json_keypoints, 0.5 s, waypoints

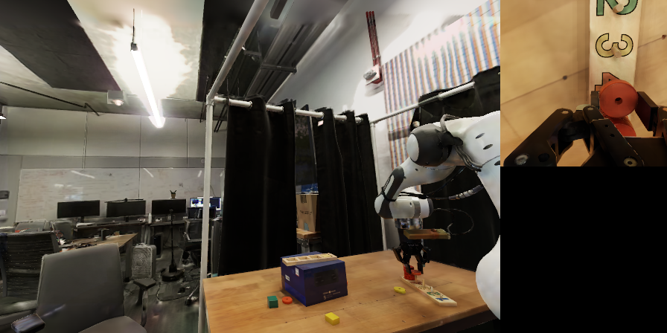R 485 -446 59, 0 0 -100, 51 86 0, 37. Camera -63 498 392, 91 -40 14, -39 -92 -4
{"arm": {"points": [484.9, -446.4, 179.2, 470.1, -470.4, 59.2, 499.2, -421.8, 59.2]}}

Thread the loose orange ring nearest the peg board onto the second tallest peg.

{"arm": {"points": [485.1, -446.7, 146.4, 479.7, -455.0, 26.4, 489.9, -437.8, 26.4]}}
